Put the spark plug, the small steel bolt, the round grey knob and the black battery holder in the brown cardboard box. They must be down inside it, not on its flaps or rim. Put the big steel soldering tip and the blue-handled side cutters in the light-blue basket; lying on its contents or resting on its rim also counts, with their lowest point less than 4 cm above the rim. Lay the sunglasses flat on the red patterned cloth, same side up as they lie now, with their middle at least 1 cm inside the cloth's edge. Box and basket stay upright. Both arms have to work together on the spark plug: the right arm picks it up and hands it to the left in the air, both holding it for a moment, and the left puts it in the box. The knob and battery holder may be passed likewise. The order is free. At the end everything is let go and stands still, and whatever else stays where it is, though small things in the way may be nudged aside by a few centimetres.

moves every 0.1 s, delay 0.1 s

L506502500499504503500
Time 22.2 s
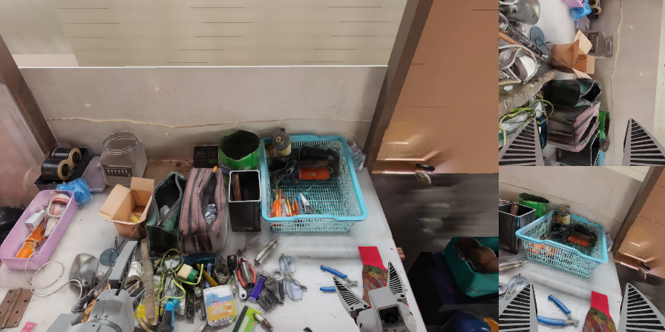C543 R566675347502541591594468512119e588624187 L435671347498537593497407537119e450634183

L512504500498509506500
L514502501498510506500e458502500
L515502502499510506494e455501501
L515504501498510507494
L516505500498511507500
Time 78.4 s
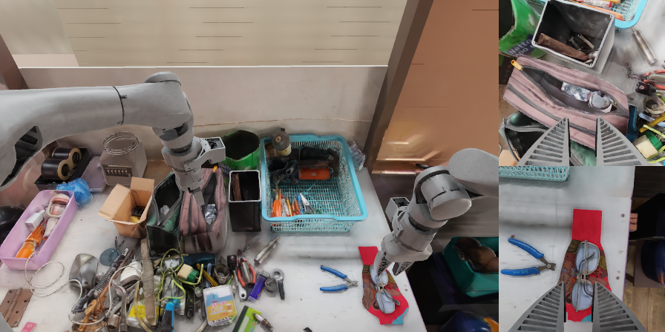C543 R590699360501600505599499511038e623585290 L464674401503597522543519412037e424554322

R497498499499493499506 L510502495499496500496e515493500
R496499500499492500506 L513496499501497499500
R495500499499491500500 L514497498501497499500
R496501499499492499500e497492506 L513499496500497500500
R495500498499493500500e497491506 L511501495499497500500e517493499
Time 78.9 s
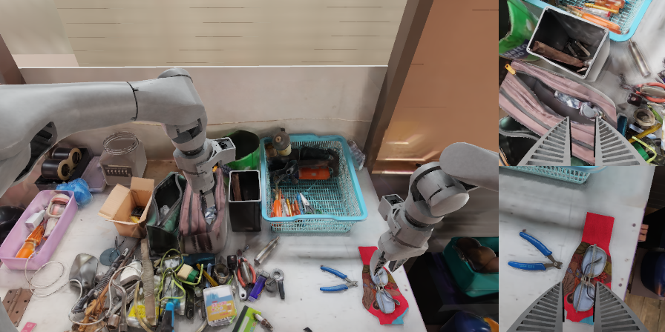C543 R587699360501600504597499524042e622583293 L471675399503598522548518414032e429552322

R496499500500493500506 L512501495499496499500e519491498
R496499501500492499506 L515494500501497499500
R495499500499492499500 L515496499501497500500
R494500499499492500500 L513498496500497500500
R496500498499492500500 L511500495499497500500
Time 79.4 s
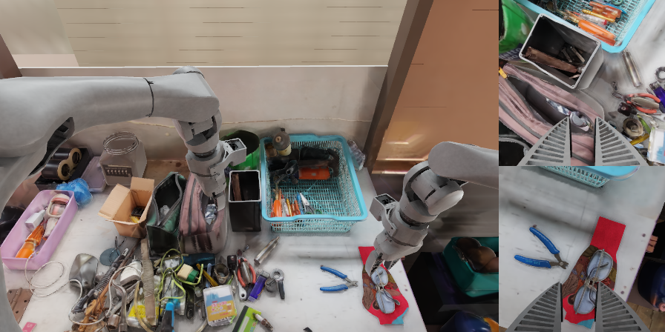C543 R585699362500600504593498537047e620581296 L478675396503598521554516417032e436551322

R495500498499492500506 L511501495499496499500e518494497
R495500498499492499506e495492507 L512501495499496499500e520493496
R495500498499492499500e495490507 L516495501502497500500
R495499502500492499500 L515497499501497500500
R496499502500493500500 L512499497500497500500
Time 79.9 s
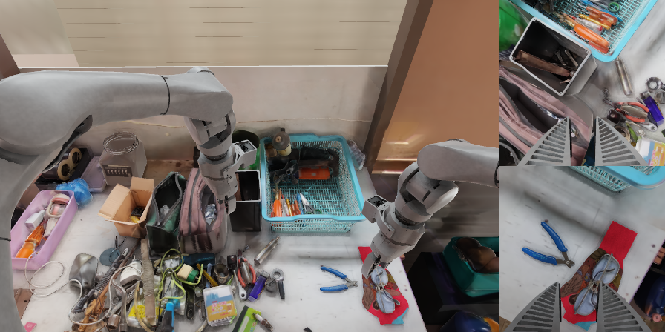C543 R582699361501600503587498550051e619579299 L485675394503598520560514421032e443550322

R495499501499493500506 L512502496499496499495
R495500500499492500506 L512505495499496499495
R495500499499492499500 L511507495500496499500e517499498
R495500498499492499500e495491506 L512507496500495499500e518499497
R496500499499493499500e495490505 L513502499501497500500
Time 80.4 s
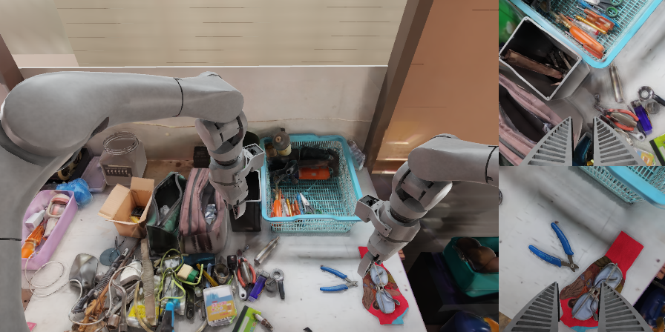C543 R579699361500600502579498561056e617578301 L491678391503598518566512426027e449550322

R496498503500493500506 L510506500500497500500
R495499502500492500506 L506512499499496499500
R494499501500492500500 L506514498499495499500
R494499502500492500500 L506514498500495499500
R494499502500493500500 L506512499500496499500
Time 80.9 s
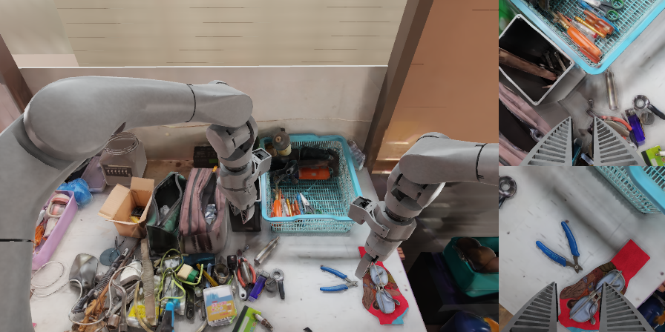C543 R577699362500600502570498571060e615575303 L495682391503598518571511431027e453553323

R494499501500493500506 L504514498499497499500
R494499501500492500506 L503515499499497500500
R494499501500492500500e495492505 L502516500500496500500
R495500501500493499500e495493505 L502515500500496499500
R495499503500493499500 L501515499499497499500
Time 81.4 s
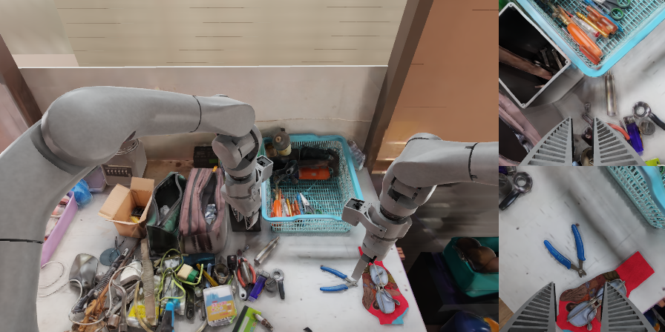C543 R574699363500600502560498580065e614573305 L496689390503598518576509435027e455557325

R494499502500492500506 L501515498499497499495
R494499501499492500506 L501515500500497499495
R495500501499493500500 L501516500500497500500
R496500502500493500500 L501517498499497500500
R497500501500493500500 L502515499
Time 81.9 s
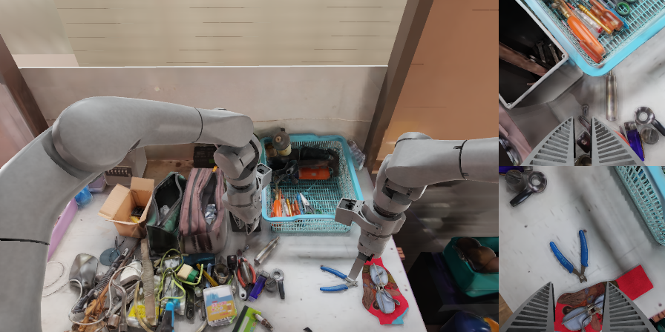C543 R571698364500600501548499588069e612571307 L497697390503598517579508439022e455561327

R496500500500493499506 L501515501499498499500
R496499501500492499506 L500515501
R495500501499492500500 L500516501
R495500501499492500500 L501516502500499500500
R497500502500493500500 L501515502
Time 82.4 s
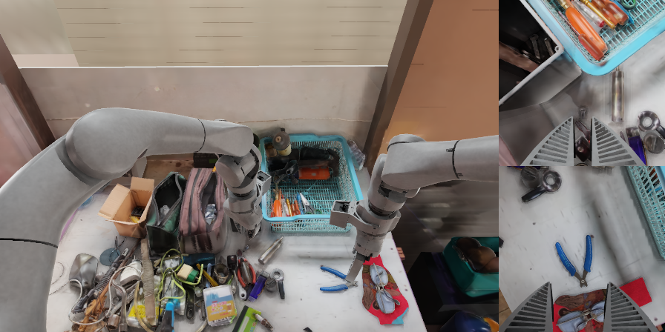C543 R568698364500600501535499594074e610570308 L498704390504599516580507441022e456566328

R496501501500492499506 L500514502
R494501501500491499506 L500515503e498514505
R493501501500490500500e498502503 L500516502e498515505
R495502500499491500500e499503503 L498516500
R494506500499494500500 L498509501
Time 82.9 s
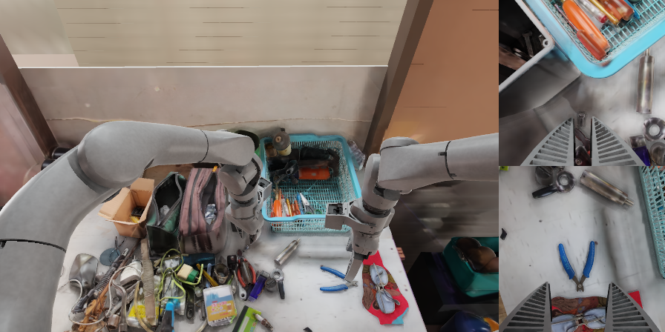C543 R566699364501600500520499598078e609569310 L498711391504599516580507441022e457571330

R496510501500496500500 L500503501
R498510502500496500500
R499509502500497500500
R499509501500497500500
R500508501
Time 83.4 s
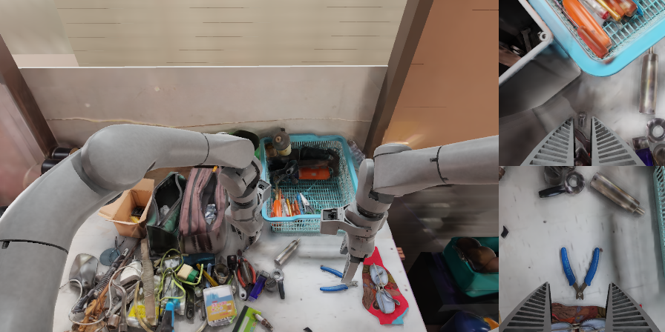C543 R564703365500600500513500599078e608571311 L498711391504599516580507441022e457573330

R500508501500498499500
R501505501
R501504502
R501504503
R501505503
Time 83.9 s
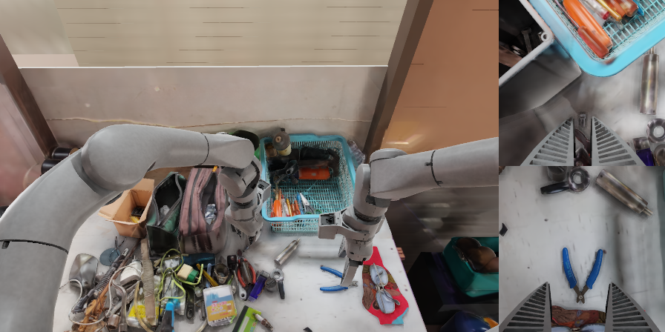C543 R564706364501600500511500599078e607572313 L498711391504599516580507441022e457573330

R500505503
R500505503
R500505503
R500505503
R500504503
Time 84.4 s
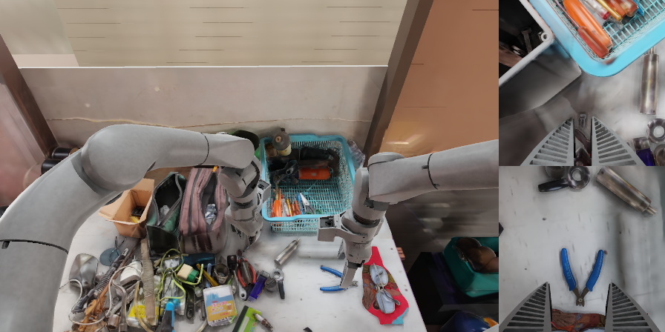C543 R563709364501600500511500599078e607574314 L498711391504599516580507441022e457573330

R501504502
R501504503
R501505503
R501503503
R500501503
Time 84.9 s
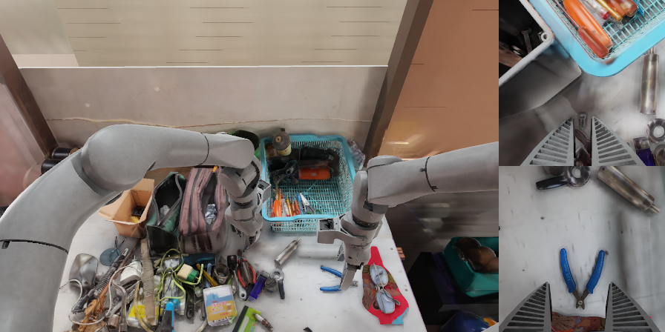C543 R564711364501600499511500599078e606575314 L498711391504599516580507441022e457573330

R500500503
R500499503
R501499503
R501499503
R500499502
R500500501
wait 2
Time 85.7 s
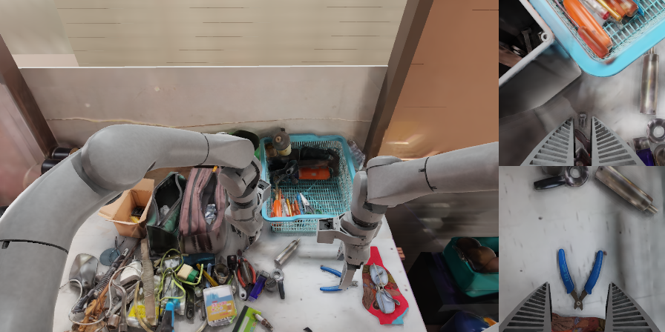C543 R564711365501600500511500599078e606575314 L498711391504599516580507441022e457573330

hold
L500506501
L500512501500499500500
L500514500
R500506500 L500512500
R499512500500501501500 L501510501
R499515500500502501500 L501509501
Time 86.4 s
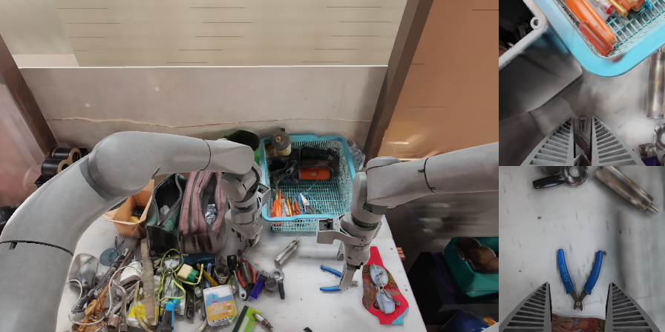C543 R564713365501600501511499599078e606576315 L498717392504599517581507442022e458577331

R498515499 L501509501
R498516498 L500509500
R498511498 L500506500
R498510498 L500505500
R498511500 L501507501
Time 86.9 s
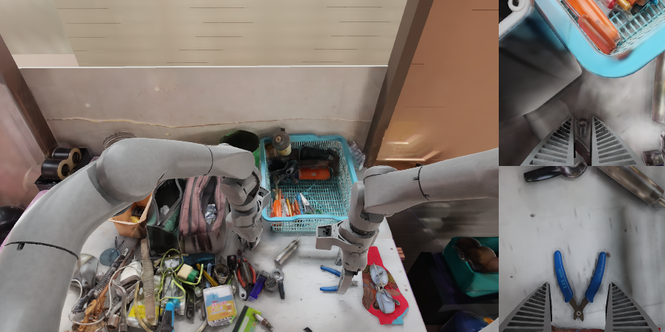C543 R563719365501600501513499599078e606580316 L498720393504599517581507442022e459580331

R499509499 L501506500
R499504499 L500502499
R498501500500501501460 L500500500500500500486
R499500501500501501460 L500500500500500500486
R499500500500501501462
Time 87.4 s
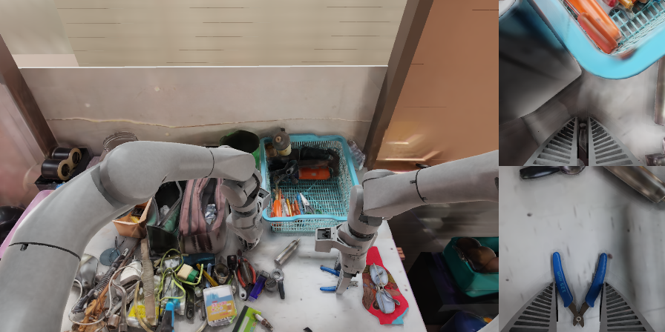C543 R563721365500600501513499599040e606581316 L498722393504599517581507442008e460581331

R499500499500500500483
R499500499500500500484
R500500499500500500484
R500489500 L500489498
R500479500 L499479496
R502466500 L499465495
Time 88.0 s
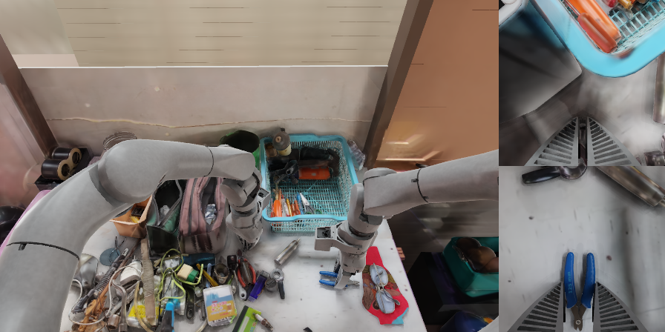C543 R562717365500600501513499599039e606580315 L498718392504599517581507442008e458578331

R504459500e509483486 L498458494
R503463502e508487487 L499462496e485477497
R503471504 L499470498e487485498
R502484503 L497486497
R502493503 L498495498
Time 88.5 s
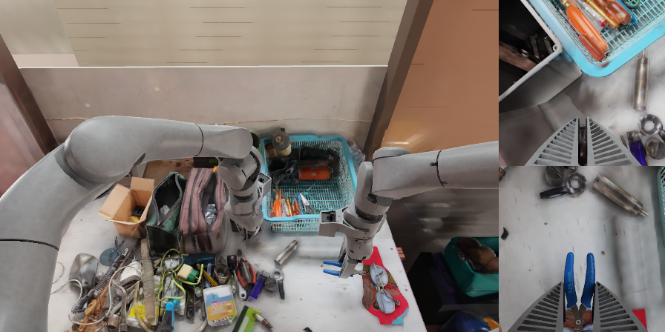C543 R563703365500600500514500599039e609574311 L497704391504598517581507442008e453568330

R502498501 L500499498
R502499500
R502500500 L501499498
R502499501 L501499498
R502499501
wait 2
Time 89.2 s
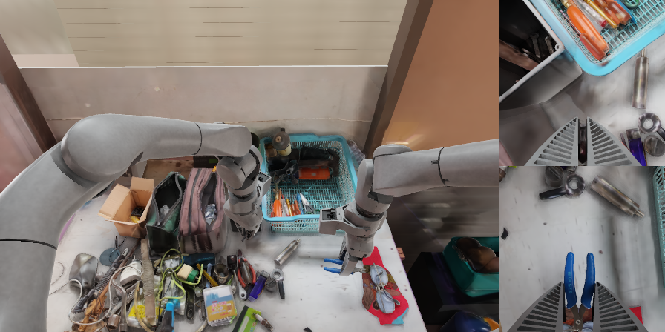C543 R563702365500600501513499599039e609573310 L498703390504599517581507442008e453568330

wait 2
R501491506501506501490
R501481512502513502490
R501473519504517503490
R502472520504518503490
R502473521504518503490
R502475522504519503490
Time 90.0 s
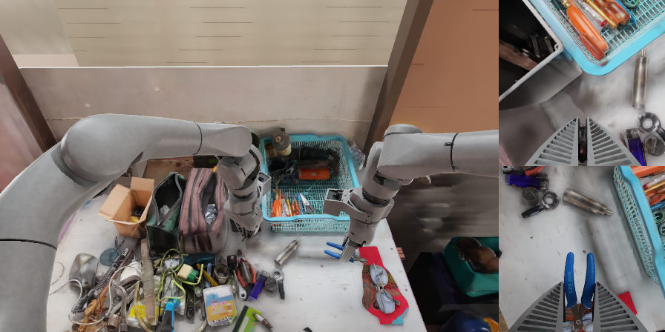C543 R563691372496600506540496592039e610572309 L498703390504599517581507442008e453568330

R503480524504519503490e502507501
R503483526504518503490e500507503
R504491525503519503490
R503493528503518503490
R504497530503518503490
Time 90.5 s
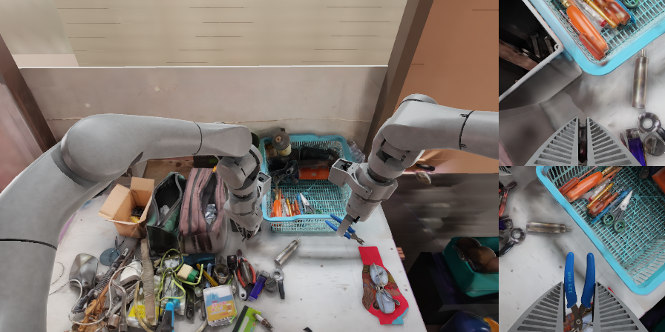C543 R564682386494599514568494573039e609574311 L498703390504599517581507442008e453568330

R503500531503518503490
R503501532503518503490
R502501533503518503490
R501500535504518503490
R501500536504518503490
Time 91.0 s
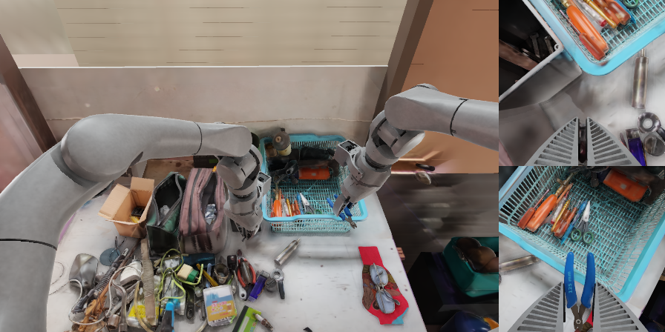C543 R566682402494597522588495547039e605577316 L498703390504599517581507442008e453568330

R501500535504518503490
R501500534504517503490
R500500522503510502490
R500500519502509501490
R499499520502511502490
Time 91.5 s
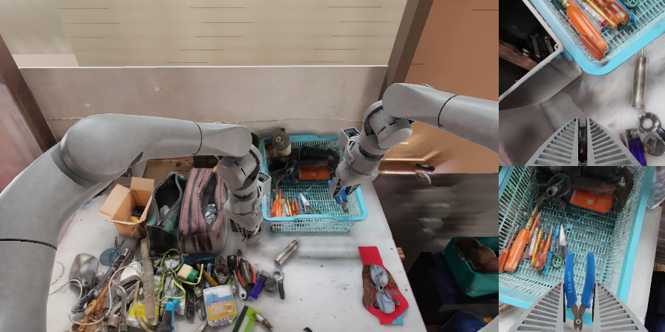C543 R567681414497596527597496524039e600579321 L498703390504599517581507442008e453568330

R499499521503510502490
R499500516502507501490
R499500513502506501490
R498500511502505501490
R499499510501505501490
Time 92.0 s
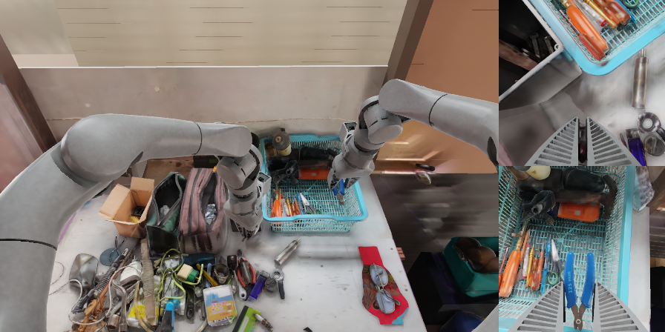C543 R567681421499595531599497512039e597581323 L498703390504599517581507442008e453568330

R499499509501504501490
R498500507501504501490e498508503
R498500507501504502490e498508502
R501502505500504502490
R501501505500503501490
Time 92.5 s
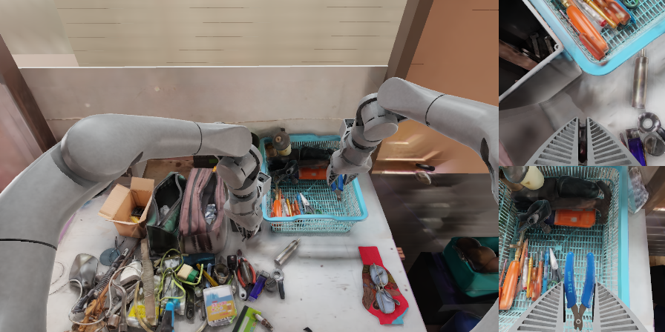C543 R567681425499595532600499505039e596583324 L498703390504599517581507442008e453568330

R499501503
R498501501
R498501501
R498500501
hold
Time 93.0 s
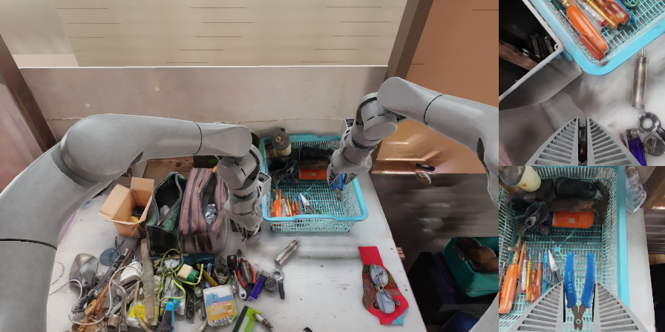C543 R567681425499595532600499504039e595584325 L498703390504599517581507442008e453567329

hold
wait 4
R500505501 L499494501
R500511502 L499488501500502501500
R500514503 L500485501
R501514503 L500484502501502500500
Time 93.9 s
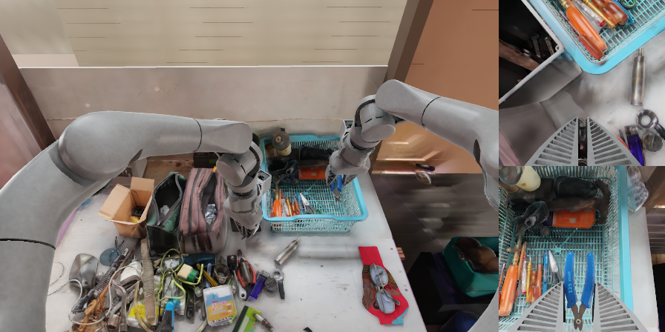C543 R567684426499595532600500504039e595585325 L497700390503599516580507440008e453566329

R501512502 L499485502
R501511502 L498486501501502501500
R501510502 L499486501
R501510502 L500485501500503500500
R501510502 L500485501
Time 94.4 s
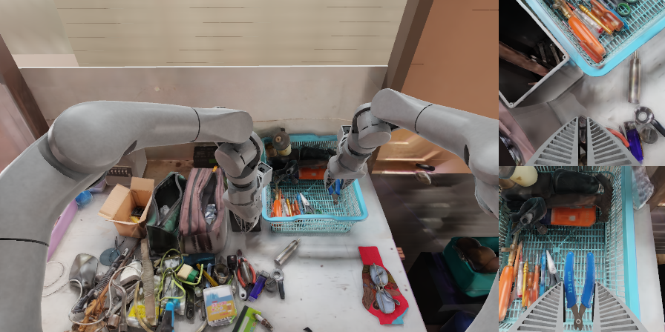C543 R566689427499595532600500504039e594588326 L497693390503599517578508437008e452561327

R502510501 L498484502501502501500
R502510501 L498484503
R502511502 L499484502501502500500
R502510501 L499486501
R502511501 L496487502500502501500
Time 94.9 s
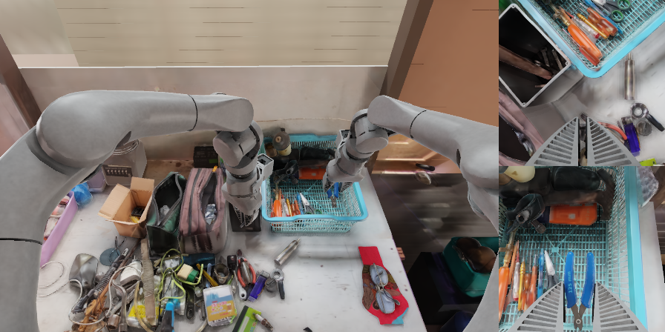C543 R566693428499595532600500504039e592591327 L497685390503598518576509435008e451557325

R502513502 L494487502500503501500
R502515502 L494486504501503500500
R502515502e498514501 L493486503501503500500
R502515501e498514501 L493486502
R504514497 L495489502500502501500
